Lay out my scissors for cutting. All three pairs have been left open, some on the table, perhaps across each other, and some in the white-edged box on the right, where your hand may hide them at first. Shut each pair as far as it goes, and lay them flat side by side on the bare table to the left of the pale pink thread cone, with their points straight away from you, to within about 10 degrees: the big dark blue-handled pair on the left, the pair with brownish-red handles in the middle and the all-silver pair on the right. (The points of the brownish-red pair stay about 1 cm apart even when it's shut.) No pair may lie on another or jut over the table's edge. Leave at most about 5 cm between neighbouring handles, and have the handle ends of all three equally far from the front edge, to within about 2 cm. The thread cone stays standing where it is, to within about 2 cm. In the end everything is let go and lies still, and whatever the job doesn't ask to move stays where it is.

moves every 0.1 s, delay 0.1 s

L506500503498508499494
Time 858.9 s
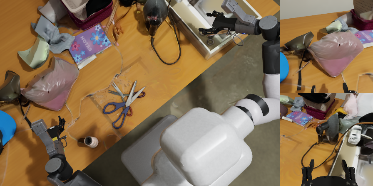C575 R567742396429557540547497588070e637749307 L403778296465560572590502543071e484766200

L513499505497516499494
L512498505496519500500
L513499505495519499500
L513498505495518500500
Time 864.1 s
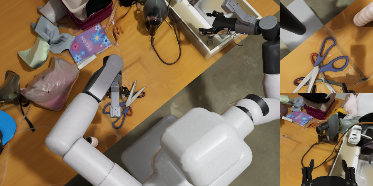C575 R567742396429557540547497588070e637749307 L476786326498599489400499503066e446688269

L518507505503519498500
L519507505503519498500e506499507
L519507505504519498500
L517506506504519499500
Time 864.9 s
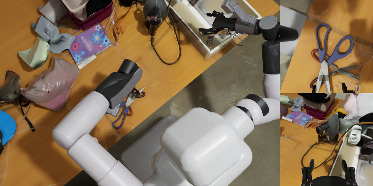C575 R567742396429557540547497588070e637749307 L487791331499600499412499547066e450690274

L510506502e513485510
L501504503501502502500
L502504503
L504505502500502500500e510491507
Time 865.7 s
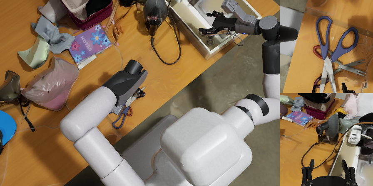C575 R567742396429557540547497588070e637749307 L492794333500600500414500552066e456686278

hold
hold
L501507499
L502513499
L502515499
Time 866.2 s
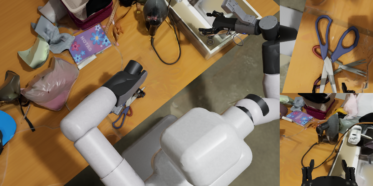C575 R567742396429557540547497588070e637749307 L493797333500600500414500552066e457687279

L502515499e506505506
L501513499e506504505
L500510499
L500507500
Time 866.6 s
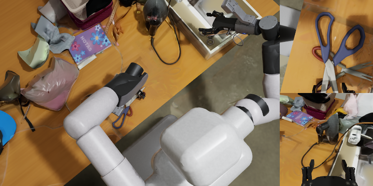C575 R567742396429557540547497588070e637749307 L493802333500600500414500552066e458689280

L500506500
L500504500500500500489
L500502500500500500489
L500500500500500500483
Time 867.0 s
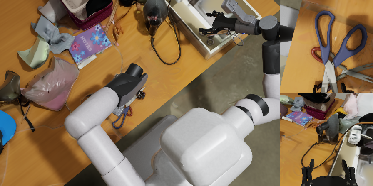C575 R567742396429557540547497588070e637749307 L493803333500600500414500552056e458690280

L500500500500500500489
L500501500500500500483
L500501500500500500488
L500502500500500501482
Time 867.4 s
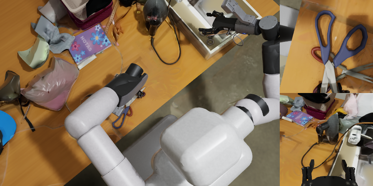C575 R567742396429557540547497588070e637749307 L493804333500600500414500552037e458690280

L500502500500500501488
L501501499500500500469
L500501499500500500475
L500500499499500499483
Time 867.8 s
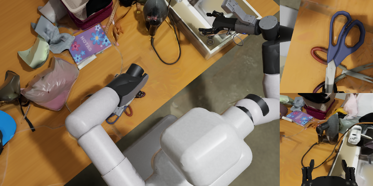C575 R567742396429557540547497588070e637749307 L493804333500600501414499552019e458691281

L500500500499500499483
L499500500500500500483
L499494500
L500487500
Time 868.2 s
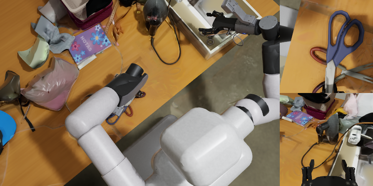C575 R567742396429557540547497588070e637749307 L493804332500600500415500552019e458690280

L500478501
L501473502
L500482503
L499493502
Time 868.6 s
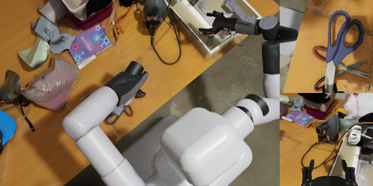C575 R567742396429557540547497588070e637749307 L493796333500600500414500552019e458686279

L500498500
hold
hold
hold
hold
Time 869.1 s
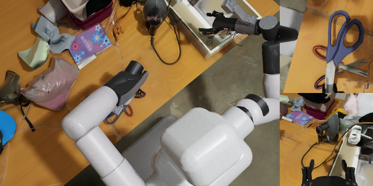C575 R567742396429557540547497588070e637749307 L493796332500600500414500552019e457685279

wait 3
L492501499
L484501497
L475502495
L471502493
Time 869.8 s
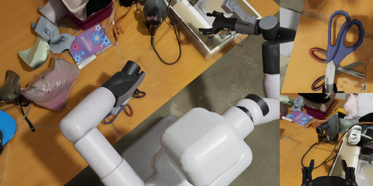C575 R567742396429557540547497588070e637749307 L488796332500600500415500552019e455685276

L468503492
L467503492
L467503491
L467502491
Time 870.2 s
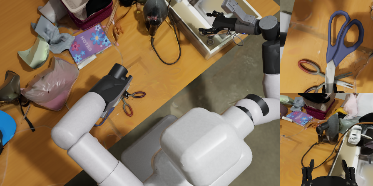C575 R567742396429557540547497588070e637749307 L475797329500600500415500552019e450684272

L467502489
L467503489
L468503487
L469502486
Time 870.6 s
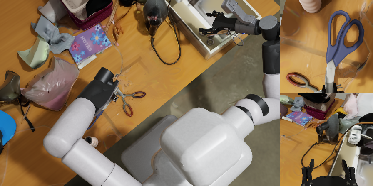C575 R567742396429557540547497588070e637749307 L462797325500600500415500552019e445682266

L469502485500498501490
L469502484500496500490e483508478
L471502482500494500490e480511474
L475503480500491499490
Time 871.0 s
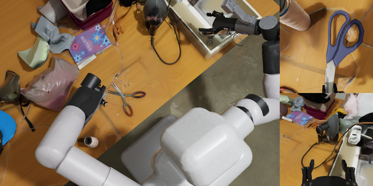C575 R567742396429557540547497588070e637749307 L448798318499600501412499547018e440683257

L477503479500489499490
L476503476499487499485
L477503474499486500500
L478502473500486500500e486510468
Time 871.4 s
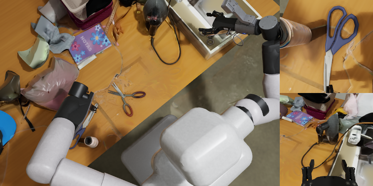C575 R567742396429557540547497588070e637749307 L439798310500600500405499532000e435685248

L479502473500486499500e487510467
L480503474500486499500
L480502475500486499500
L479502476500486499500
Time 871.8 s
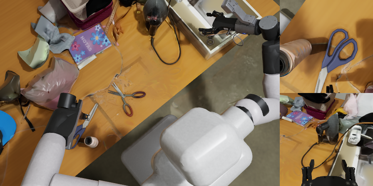C575 R567742396429557540547497588070e637749307 L430799300500600500401500513000e431687237

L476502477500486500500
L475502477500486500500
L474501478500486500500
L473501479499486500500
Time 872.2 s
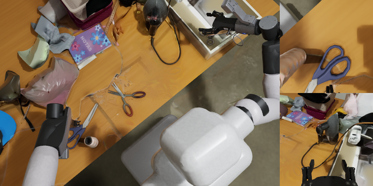C575 R567742396429557540547497588070e637749307 L420799292500600501400500493000e429689228

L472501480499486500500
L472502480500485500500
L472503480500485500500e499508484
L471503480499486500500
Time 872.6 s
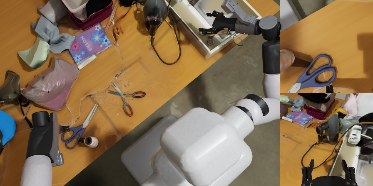C575 R567742396429557540547497588070e637749307 L409799284500600500404500473000e429690222

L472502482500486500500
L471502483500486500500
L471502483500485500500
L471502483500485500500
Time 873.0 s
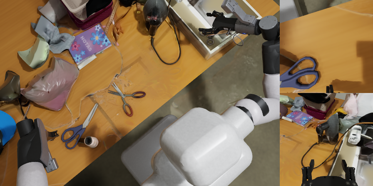C575 R567742396429557540547497588070e637749307 L397799278500600500411500454000e429692219

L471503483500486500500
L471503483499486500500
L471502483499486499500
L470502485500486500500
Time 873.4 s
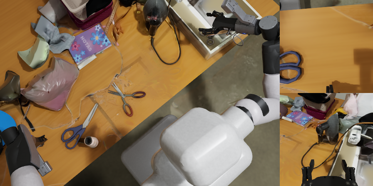C575 R567742396429557540547497588070e637749307 L385799271500600500422500437000e429695220

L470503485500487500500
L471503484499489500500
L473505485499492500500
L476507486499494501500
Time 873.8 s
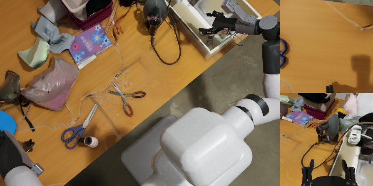C575 R567742396429557540547497588070e637749307 L373799266500600501433501426000e429698224

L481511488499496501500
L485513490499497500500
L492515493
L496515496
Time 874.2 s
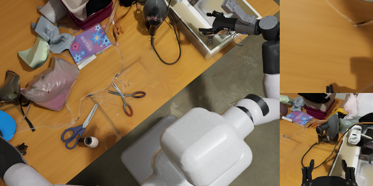C575 R567742396429557540547497588070e637749307 L367803263500600501437501422000e429703230

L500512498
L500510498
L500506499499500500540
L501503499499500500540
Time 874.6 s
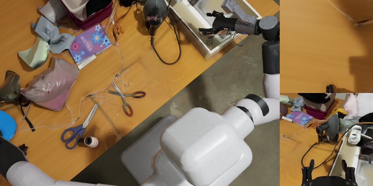C575 R567742396429557540547497588070e637749307 L366806262500600500437500422008e429706232

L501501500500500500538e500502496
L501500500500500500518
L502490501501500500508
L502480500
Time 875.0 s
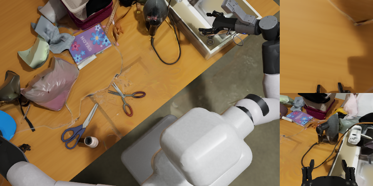C575 R567742396429557540547497588070e637749307 L367805262499600499437499423047e429705230

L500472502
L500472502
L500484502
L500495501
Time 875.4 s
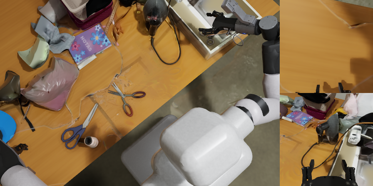C575 R567742396429557540547497588070e637749307 L367796262499600500437500422048e429700226

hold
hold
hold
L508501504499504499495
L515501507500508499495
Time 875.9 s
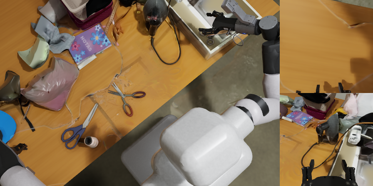C575 R567742396429557540547497588070e637749307 L368796262500600500435500424047e429699225

L522500511500512500500
L526500511500515500500
L531500515500517500500
L531500515500516500500
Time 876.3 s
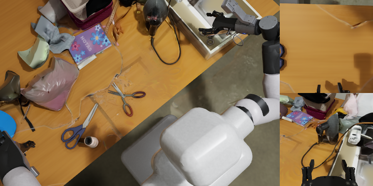C575 R567742396429557540547497588070e637749307 L378796267499600499422499438044e429695221

L531500516501516500500
L530500515500517500500
L531500514500517499500
L531500516500516499500
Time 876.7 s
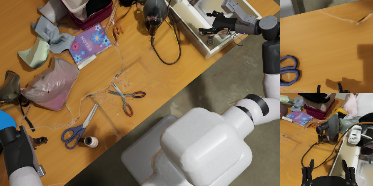C575 R567742396429557540547497588070e637749307 L391796274500600500408500460044e429692218

L530501515500516500500
L530501516500517500500
L531500517500517500500
L531500517500517500500
